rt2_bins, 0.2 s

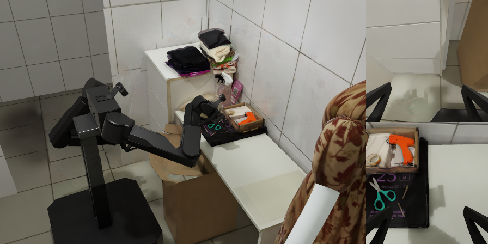R 673 -224 180, 70 -5 -71, -8 -100 0, 99. L 317 263 -204, 85 8 -52, 0 -99 -15, 100. Base. Camera -191 -1567 1239, 35 75 -56, 90 -43 0

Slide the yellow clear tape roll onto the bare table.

0 128 128 128 128 128 128 2 128 128 128 128 128 128 1 135 132 128
